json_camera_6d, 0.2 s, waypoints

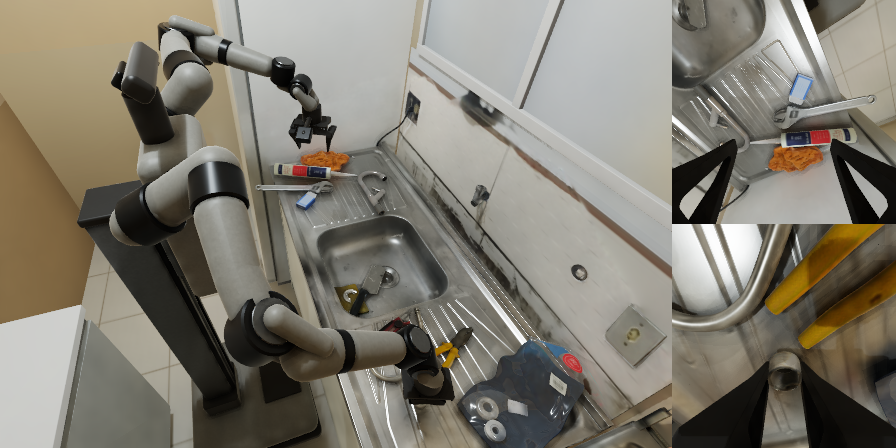R 190 394 795, 0 72 69, 100 2 -2, 28. L -70 -244 1108, 1 72 70, -98 -14 16, 89. Camera 854, 0 -72 -70
{"right": {"position": [0.190, 0.394, 0.795], "rotation": [0.032, -0.691, 0.722, 0.999, 0.021, -0.025], "gripper": 0.028}, "left": {"position": [-0.070, -0.244, 1.108], "rotation": [-0.212, 0.683, -0.699, -0.977, -0.142, 0.157], "gripper": 0.089}}

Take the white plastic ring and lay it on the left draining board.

{"right": {"position": [0.191, 0.379, 0.782], "rotation": [0.029, -0.692, 0.721, 1.000, 0.019, -0.022], "gripper": 0.000}, "left": {"position": [-0.065, -0.240, 1.104], "rotation": [-0.219, 0.654, -0.724, -0.975, -0.121, 0.185], "gripper": 0.053}}
